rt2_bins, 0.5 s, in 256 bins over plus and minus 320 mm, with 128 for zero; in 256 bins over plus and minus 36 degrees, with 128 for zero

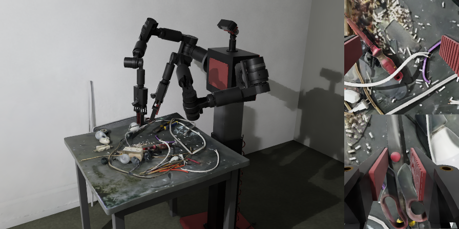R 470 -106 109, 4 -1 -100, 34 -94 2, 26. L 425 28 183, 27 -16 -95, -50 -87 0, 85. Camera 939 1739 850, -32 -88 -34, -94 34 0

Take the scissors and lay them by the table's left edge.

0 140 152 140 133 129 9 206 128 128 128 128 128 128 0
